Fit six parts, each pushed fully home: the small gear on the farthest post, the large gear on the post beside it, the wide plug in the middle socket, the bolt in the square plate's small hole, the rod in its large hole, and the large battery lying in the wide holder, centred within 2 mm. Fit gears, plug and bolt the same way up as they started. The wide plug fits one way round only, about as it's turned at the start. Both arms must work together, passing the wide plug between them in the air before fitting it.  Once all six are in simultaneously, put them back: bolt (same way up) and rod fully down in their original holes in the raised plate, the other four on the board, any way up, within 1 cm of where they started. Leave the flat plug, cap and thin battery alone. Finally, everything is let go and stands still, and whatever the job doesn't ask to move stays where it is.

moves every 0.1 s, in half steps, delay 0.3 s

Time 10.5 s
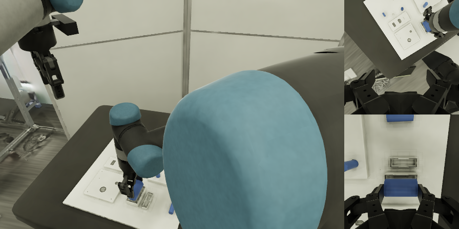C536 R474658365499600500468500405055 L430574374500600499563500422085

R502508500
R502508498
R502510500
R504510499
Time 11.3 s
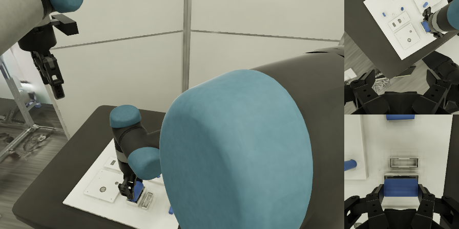C536 R474660365499600500468500405055 L430574374500600499563500422085

R502508500
R502506500
R502506500
R502506500
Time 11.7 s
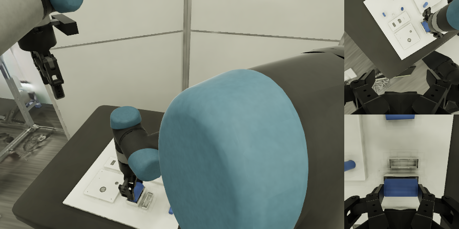C536 R474661365499600500468500405055 L430574374500600499563500422085

R502506500
R502506498
R502508498
R502508498
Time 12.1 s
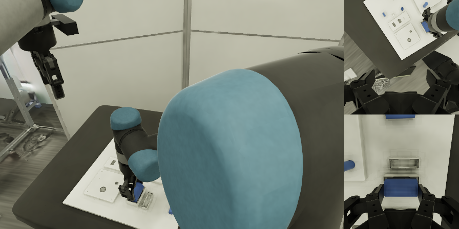C536 R474662365499600500468500405055 L430574374500600499563500422085

R502506500
R502504500
R502506500
R500506500
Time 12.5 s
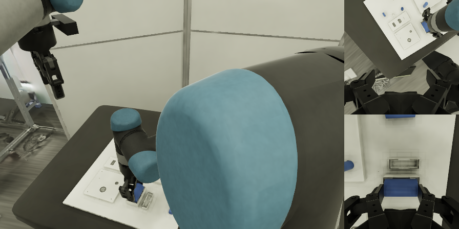C536 R474663365499600500468500405055 L430574374500600499563500422085

R500504500
R500504500
hold
hold
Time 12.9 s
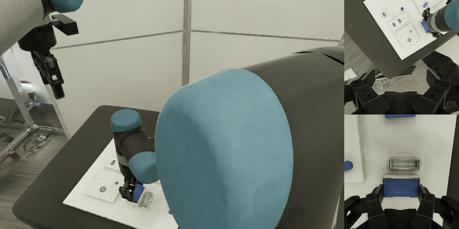C536 R474664365500600500468500405055 L430574374500600499563500422085

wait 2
R502500498500500500522
R502498498500500500522
R502498498500500500522
R500496500500500500515
R500490500
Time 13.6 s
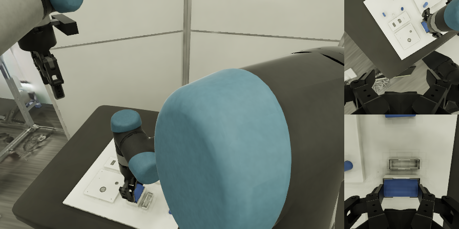C536 R474664365500600500468500405062 L430574374500600499563500422085

R500482500
R508460511500484500500
R516442522502466500500
R526430534502454500460
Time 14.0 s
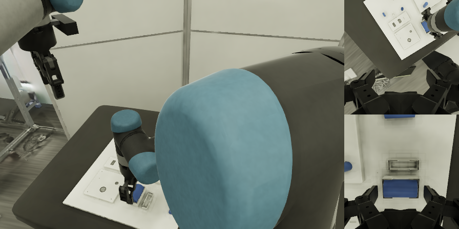C536 R474663364500600500468500405077 L430574374500600499563500422085

R531430540502454500460
R523450529500472502460
R510474515502488502474
R501490504502500502490
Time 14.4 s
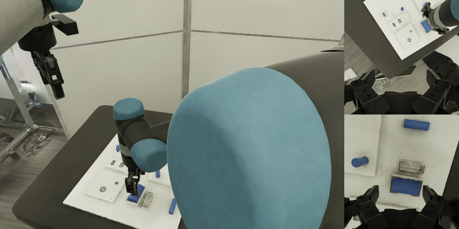C536 R478654369500600500491500400059 L430574374500600499563500422085

R499492504
R500492502
R500492502
R500494502
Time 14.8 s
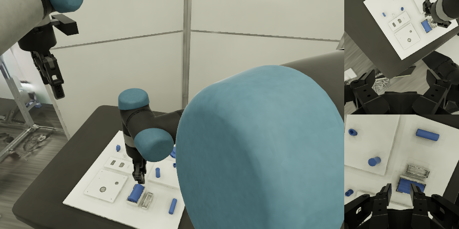C536 R479651370500600500497500400033 L430574374500600499563500422085

hold
hold
R501500504500498500500
R506502509500490500500
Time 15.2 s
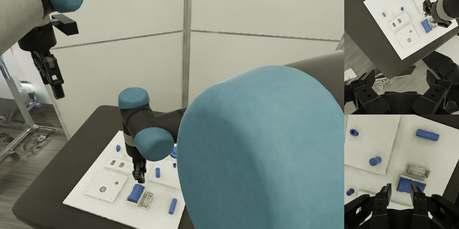C536 R479650371500600500497500400033 L430574374500600499563500422085

R513504516500480500500
R520510525500468500500
R525514530500460498500
R528516534500456498500
R530516536498454498500
R532516535498454500500
